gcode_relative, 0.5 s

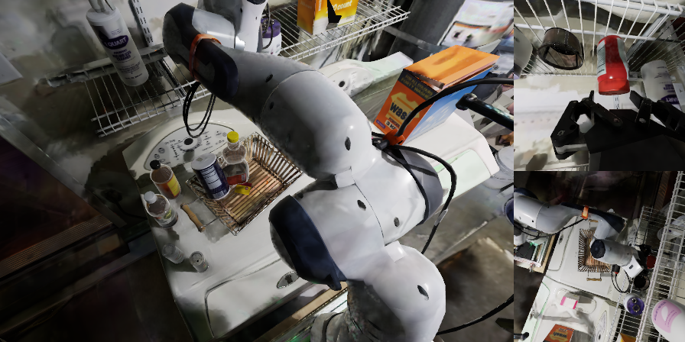R 831 -10 439, 80 12 -59, -13 99 2, 77. Camera 123 195 825, 47 -27 -84, -50 -87 0

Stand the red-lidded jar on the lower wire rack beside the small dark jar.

G91 G1 X-23.8 Y-2.7 Z38.6 A0.5 B-0.1 C-0.1 S81.8
